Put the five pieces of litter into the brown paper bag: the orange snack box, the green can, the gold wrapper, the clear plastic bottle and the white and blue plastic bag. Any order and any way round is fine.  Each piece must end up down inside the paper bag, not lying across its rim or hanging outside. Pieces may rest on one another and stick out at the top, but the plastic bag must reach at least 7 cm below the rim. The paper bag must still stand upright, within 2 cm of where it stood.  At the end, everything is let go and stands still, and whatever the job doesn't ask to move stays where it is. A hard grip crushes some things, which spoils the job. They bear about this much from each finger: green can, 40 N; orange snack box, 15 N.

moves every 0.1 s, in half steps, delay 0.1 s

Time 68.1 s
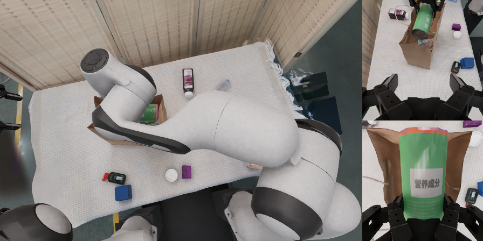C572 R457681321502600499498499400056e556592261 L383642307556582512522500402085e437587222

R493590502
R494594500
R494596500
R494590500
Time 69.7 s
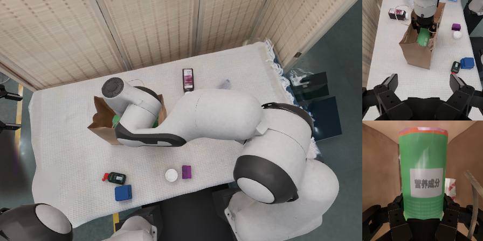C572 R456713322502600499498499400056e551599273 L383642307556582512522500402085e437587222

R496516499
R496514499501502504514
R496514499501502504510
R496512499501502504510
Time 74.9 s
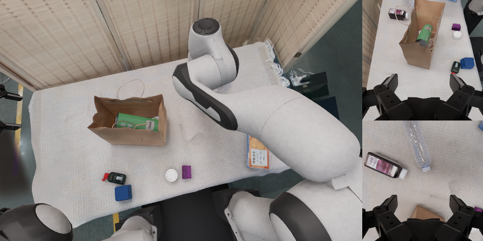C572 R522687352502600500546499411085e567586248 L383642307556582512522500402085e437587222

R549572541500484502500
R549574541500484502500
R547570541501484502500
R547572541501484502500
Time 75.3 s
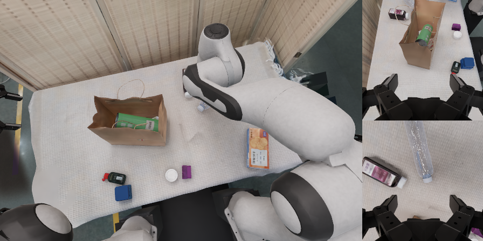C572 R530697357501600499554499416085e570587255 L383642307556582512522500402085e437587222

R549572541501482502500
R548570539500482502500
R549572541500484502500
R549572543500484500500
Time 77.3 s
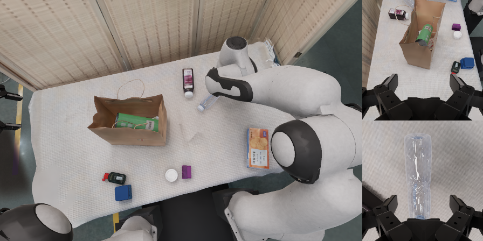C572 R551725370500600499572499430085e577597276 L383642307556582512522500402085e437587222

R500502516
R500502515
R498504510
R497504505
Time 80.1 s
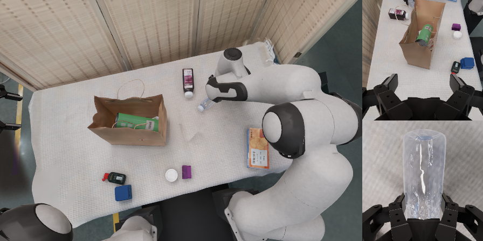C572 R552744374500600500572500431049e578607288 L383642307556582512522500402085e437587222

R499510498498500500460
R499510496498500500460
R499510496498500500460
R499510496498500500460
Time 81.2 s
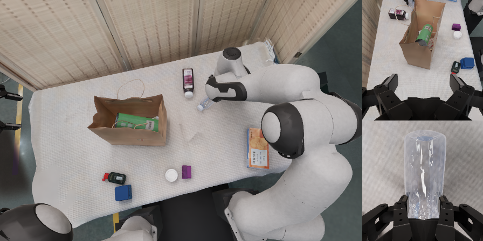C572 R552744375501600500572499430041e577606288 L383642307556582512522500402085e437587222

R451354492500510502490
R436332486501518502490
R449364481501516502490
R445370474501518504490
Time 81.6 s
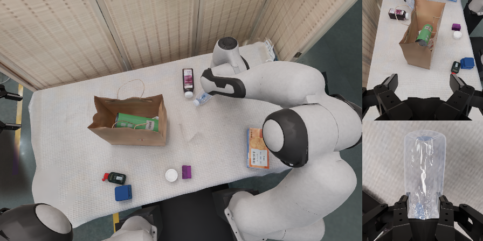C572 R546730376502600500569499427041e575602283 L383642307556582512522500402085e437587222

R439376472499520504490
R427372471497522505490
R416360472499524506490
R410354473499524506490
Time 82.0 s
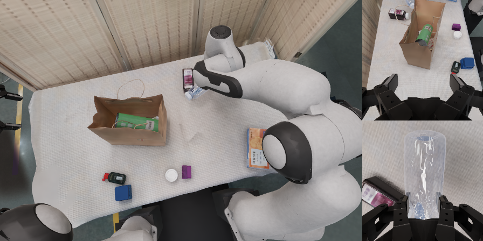C572 R537715375503600500561498421041e572597276 L383642307556582512522500402085e437587222

R410352473499522506490
R412354471499522506490
R412356471498522508490
R412358471498522508490
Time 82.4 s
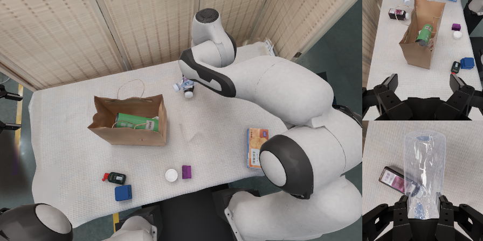C572 R524697375503600501552499414041e568594271 L383642307556582512522500402085e437587222

R409362469498522508490
R406364464496522507490
R399372451496524507490
R394380440496524507490
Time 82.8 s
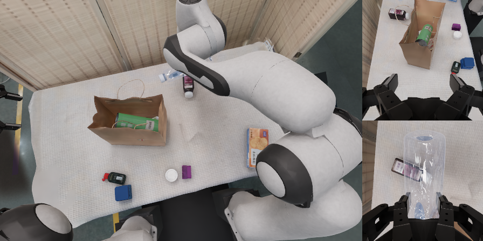C572 R512680373504600501541500409041e565593269 L383642307556582512522500402085e437587222

R396402430496522509490
R404422422496520509490
R417438421496516507490
R427452415496516507490
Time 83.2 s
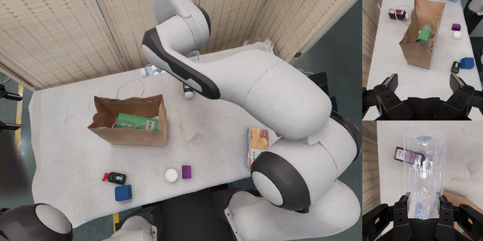C572 R497669368503600502529501404041e562593267 L383642307556582512522500402085e437587222

R430458410496514507490
R433462407494514507490
R435468399494514507490
R436474393495514505490
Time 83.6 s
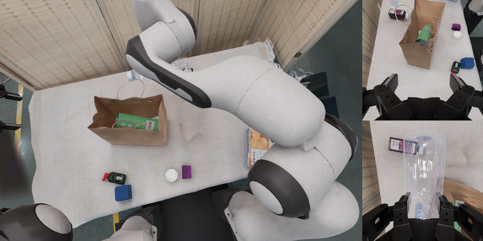C572 R484666358502600501520501402041e559593265 L383642307556582512522500402085e437587222

R440478394497512505490
R443482391497512505490
R446486389497512505490
R447486392497512505490
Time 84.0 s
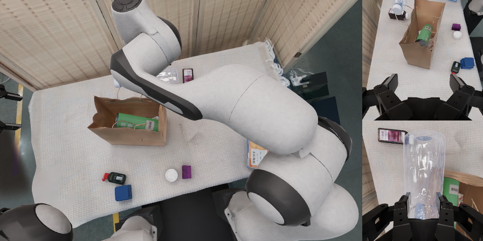C572 R475666349502600501513500401041e557592263 L383642307556582512522500402085e437587222

R447486394499514506490
R446486395499514506490
R449486400499512506490
R465486419499508506490
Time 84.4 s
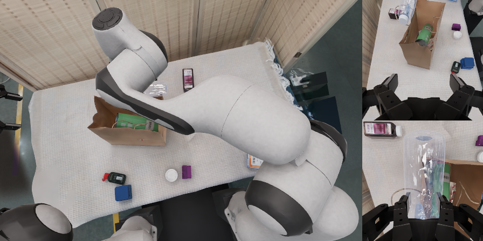C572 R466667338503600500506500400041e555592260 L383642307556582512522500402085e437587222

R473486427499506506490
R481486437499506506490
R482484440499506506490
R484484442499504506490
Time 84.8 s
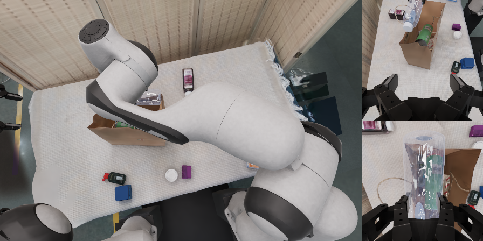C572 R460668331502600500501500400041e554592259 L383642307556582512522500402085e437587222

R485484445499504506490
R489484448
R492484450
R493486453499502504490
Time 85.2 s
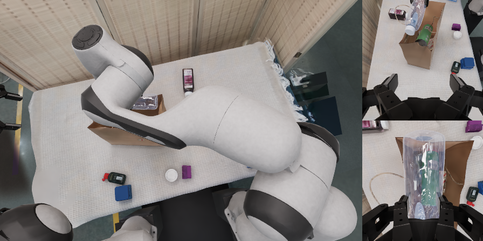C572 R457668328502600500499500400041e553592259 L383642307556582512522500402085e437587222

R493486453
R493486455
R498486460
R501484465
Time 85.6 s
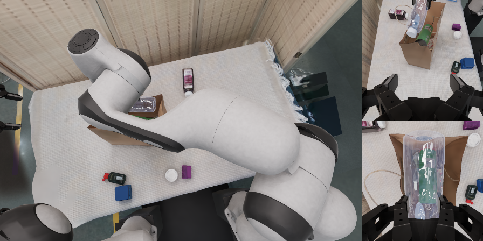C572 R455668325502600500497500400041e553592258 L383642307556582512522500402085e437587222

R504484470
R505484470
R505484470
R505484470
R505486472
R507486479
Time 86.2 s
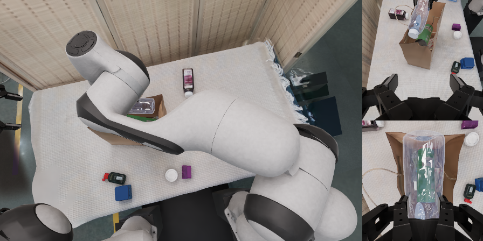C572 R455667323502600500497500400041e553591257 L383642307556582512522500402085e437587222

R509490488
R509496496
R505500503
R500504506
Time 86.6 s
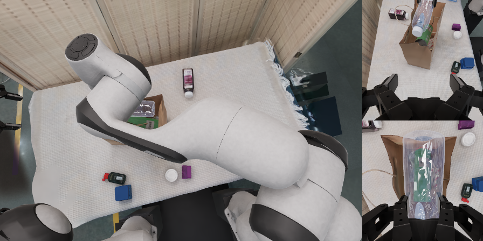C572 R456665320501600500497501400041e555590254 L383642307556582512522500402085e437587222

R497504505
R495502503
R491502502
R492502500
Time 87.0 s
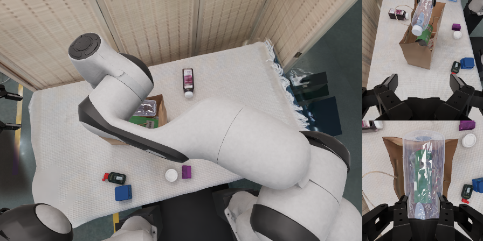C572 R457666321501600500497500400041e555589254 L383642307556582512522500402085e437587222

R491502502
R493502502
R495502505
R495502505
R495502505
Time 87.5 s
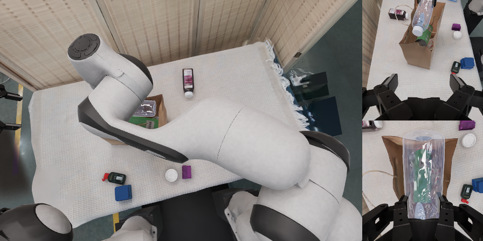C572 R456666321501600500498500400041e555589254 L383642307556582512522500402085e437587222

R495500503
R495498503
R498496501
hold
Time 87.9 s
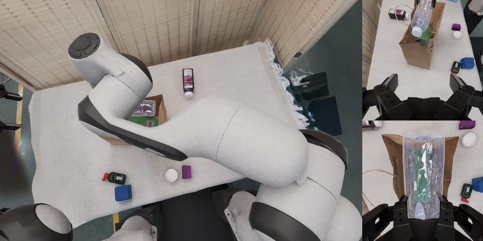C572 R456666321500600500498500400041e555590254 L383642307556582512522500402085e437587222

hold
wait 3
R502530490490502499490
R503558482482502499490
R502584476473502499490
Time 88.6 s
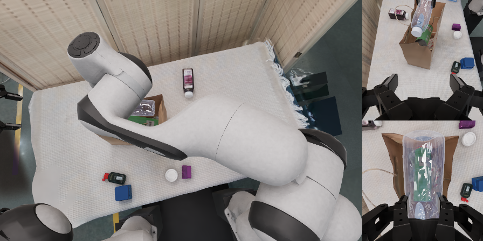C572 R455667321500600498498498400041e554590255 L383642307556582512522500402085e437587222

R503602474467500500490
R505606472465500501490
R504602474464502503490
R505594481472502503490
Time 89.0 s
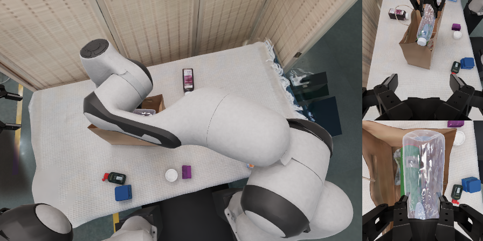C572 R455680316500598482498482402041e552593262 L383642307556582512522500402085e437587222

R505582487481502501490
R504560493491502502490
R503544503505502503490
R503534513518502503490
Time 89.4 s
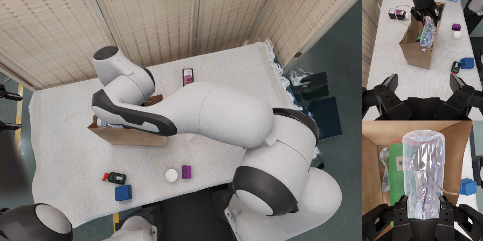C572 R455693315500596472498472404041e550597268 L383642307556582512522500402085e437587222

R507522512518502503490
R514520518525500498490
R519518523530500495490
R521518524533500494490
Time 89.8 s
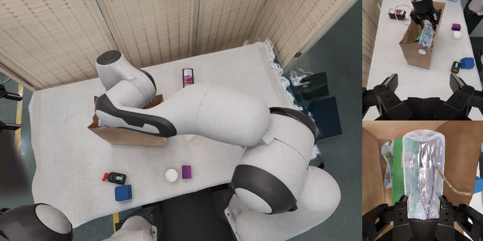C572 R453696316497597476498476403041e550597268 L383642307556582512522500402085e437587222

R523512516528502495490
R525508515528504495490
R526506519531506493490
R528506521533506494490
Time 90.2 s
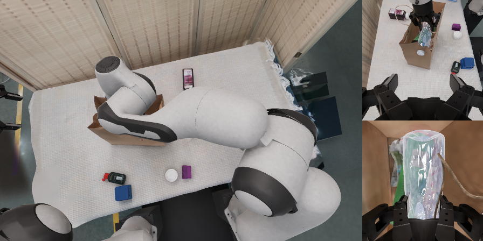C572 R452698319497599484500484401041e550597268 L383642307556582512522500402085e437587222

R526506521533506494490
R525504515526504494490
R525500508520504495490
R525496508516504496490
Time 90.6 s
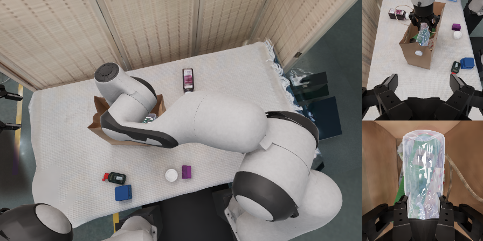C572 R452700321498600493499493400041e550596266 L383642307556582512522500402085e437587222

R525494508514504495490
R525494508514504495490
R525494508514504495490
R521494505511504497490
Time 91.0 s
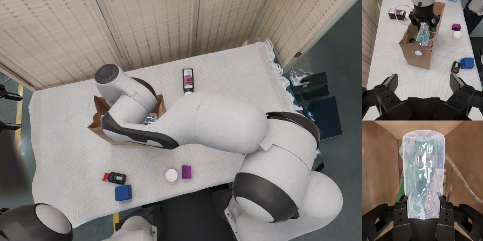C572 R453700321499600495499495400041e550596265 L383642307556582512522500402085e437587222

R516496500509504498490
R511498499
R504500499
hold
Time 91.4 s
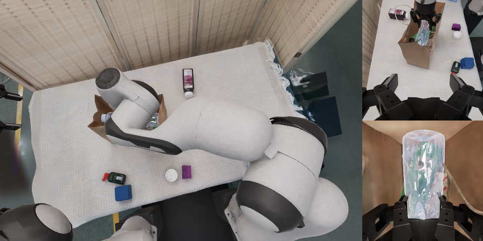C572 R456699321500600500497500400041e551594262 L383642307556582512522500402085e437587222

R495504503
R493504502
R493504502
R494504500
R494504500
R494504500
R494504500
R494504500
R494510500
R494514500
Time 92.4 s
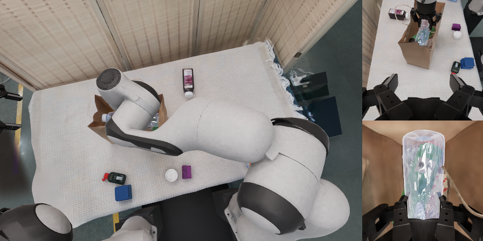C572 R456699321500600500497500400041e551594262 L383642307556582512522500402085e437587222

R494520500
R496522501
R498522500
R500516500
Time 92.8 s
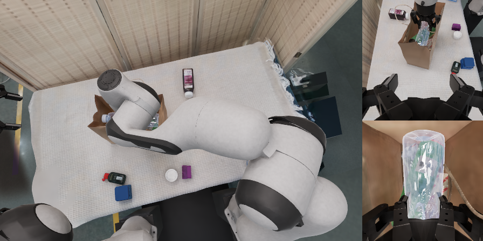C572 R455702321499600499497499400041e551594263 L383642307556582512522500402085e437587222

R502510500
R502506500500500498521
R502504500500500498521
R502504500500500498521
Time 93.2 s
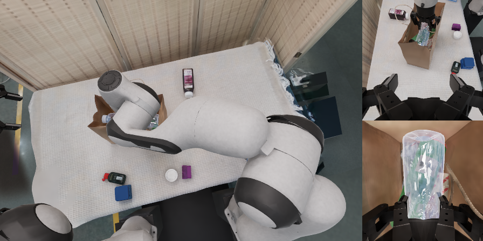C572 R455702321499600499497499400044e550595264 L383642307556582512522500402085e437587222

R502504500500500498515
hold
hold
hold
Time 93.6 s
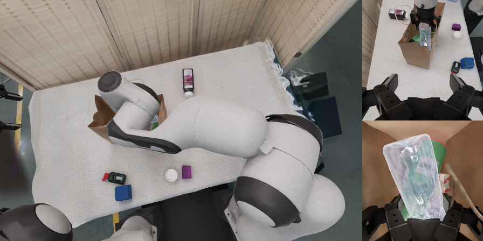C572 R456703321500600500497500400062e550595264 L383642307556582512522500402085e437587222

R500496500
R500496500
R500496500
R500496500
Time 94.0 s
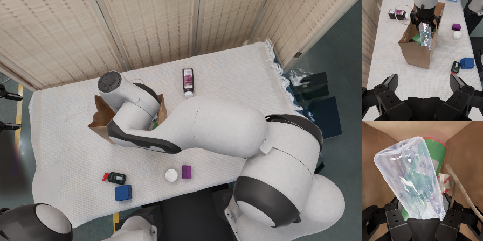C572 R456703321500600500497500400062e550595264 L383642307556582512522500402085e437587222

R500496500
R500496500
R500496500
R500496500
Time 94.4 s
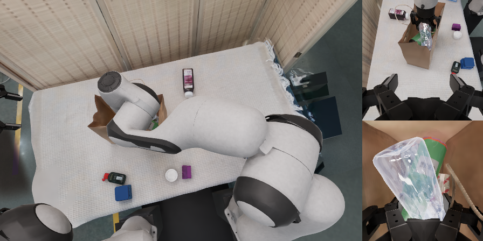C572 R455703321500600500497500400062e550595264 L383642307556582512522500402085e437587222

R502496500
hold
R504498499
R504498499
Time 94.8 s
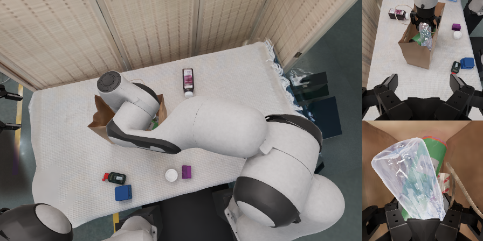C572 R455703321500600500498500400062e550595264 L383642307556582512522500402085e437587222

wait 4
R502454499
R500410498
R505370497
R506348491
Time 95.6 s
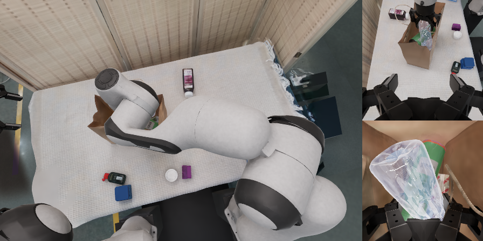C572 R456698322502600501497501400062e551594262 L383642307556582512522500402085e437587222

R527350482495498505500
R547364477492494506500
R570402477492482506500
R584436478494472507500
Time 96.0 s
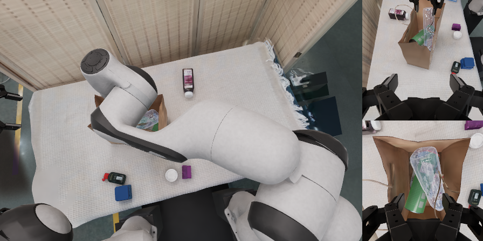C572 R461673322502600502497502400062e556589252 L383642307556582512522500402085e437587222

R586464477494468507500
R596488473494468507500
R601500470497468505500
R601506470497470505500
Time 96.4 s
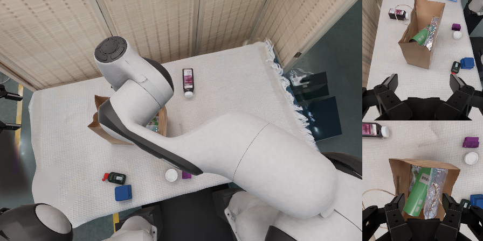C572 R472667321502600502510502401062e561586242 L383642307556582512522500402085e437587222

R602510470498470508500
R601514470498470508500
R598516471499472510500
R597522475501472511500
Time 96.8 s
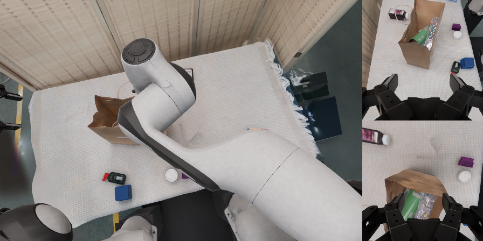C572 R487666319502600501524500403062e566584231 L383642307556582512522500402085e437587222

R595526475501472511500
R593528476501472511500
R591534476501472511460
R588536477501472511460
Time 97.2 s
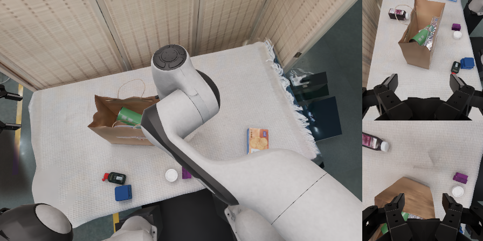C572 R502668317502600501536500407061e571584221 L383642307556582512522500402085e437587222

R586538477501472511460
R585542476501472511460
R582546478503470513469
R578548477503472513480
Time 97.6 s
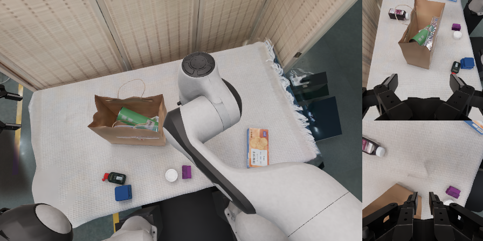C572 R516673315502600501548500412013e576585214 L383642307556582512522500402085e437587222

R578550477503472513493
R576552476503472511500e538516450
R574552478503472511500e537516454
R576554478504470509500
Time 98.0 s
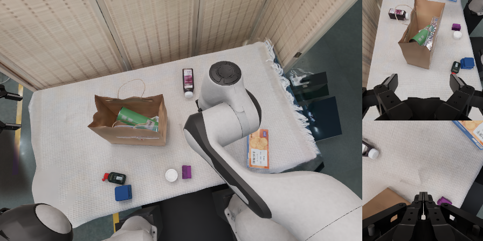C572 R529679313499600500558501418001e580587208 L383642307556582512522500402085e437587222

R577554480506470508499
R579554481507470506499
R583552482507470504499
R585552482507468504499
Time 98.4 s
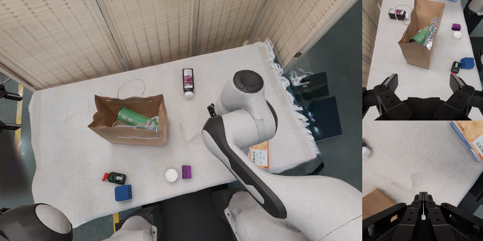C572 R540686311496600499567502426001e584588204 L383642307556582512522500402085e437587222

R584550484509470504499
R586552487509470504499
R590552486510470502499
R590550488508470502499
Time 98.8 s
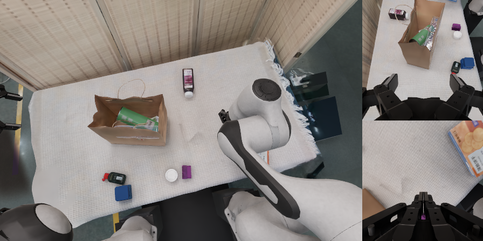C572 R552693309494600499576504436001e587590201 L383642307556582512522500402085e437587222

R590550486508472502499
R590550488508472502499
R588550487510472502499
R588550487509470504499
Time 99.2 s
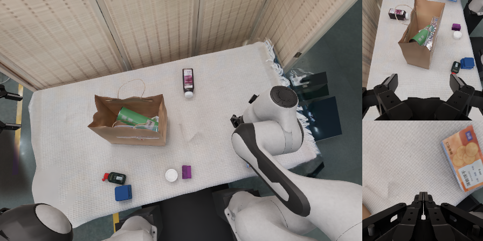C572 R565699308494600499584505446001e588591200 L383642307556582512522500402085e437587222

R588552485507470504499
R586550487508472502499
R586552487508472502499
R585554489508472502499
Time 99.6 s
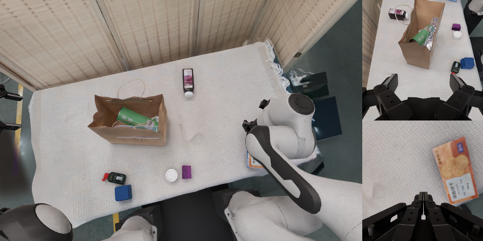C572 R578706306492600500590507457001e589591199 L383642307556582512522500402085e437587222

R585556489506472501499
R589560490504472501499
R591562490502470499499
R587562491500472498499
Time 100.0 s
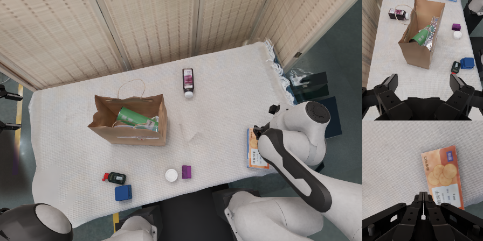C572 R591712304489599502595511471001e590591200 L383642307556582512522500402085e437587222

R567552495500478498499
R559546496499482496499
R556538500501482496499
R555534502501484496499e506486551
